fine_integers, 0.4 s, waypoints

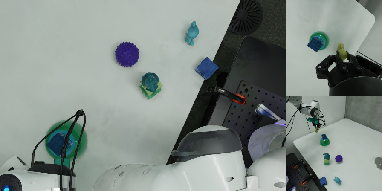R 593 371 197, -5 14 -99, -37 92 15, 33. Camera 415 59 1363, 1 -4 -100, -92 -40 0
59341,37142,19690,5908,-30491,-2340,3335

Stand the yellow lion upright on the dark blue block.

61570,27806,23507,5432,-30571,-2388,0
